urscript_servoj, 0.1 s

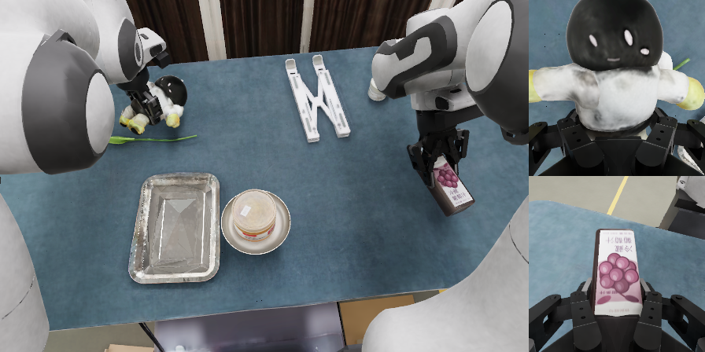R joints -17 23 2 -122 -20 104 116, 370 -425 98, -67 -15 -73, -27 96 5, 47. L joints -17 31 14 -110 -11 139 9, 625 217 85, -1 0 -100, -77 -64 0, 69. Camera 4 -16 824, 49 -4 -87, -10 -100 -1
servoj([-0.2886, 0.4032, 0.0291, -2.1208, -0.3469, 1.8198, 2.0168]) # right
rq_move(113) # right
servoj([-0.2896, 0.5451, 0.2447, -1.9133, -0.1893, 2.4284, 0.1628]) # left
rq_move(49) # left

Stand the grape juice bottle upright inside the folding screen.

servoj([-0.2970, 0.2687, 0.0524, -2.2513, -0.3019, 1.9433, 1.9478]) # right
rq_move(233) # right
servoj([-0.3500, 0.3911, 0.2705, -2.1513, -0.1828, 2.5239, 0.0680]) # left
rq_move(169) # left
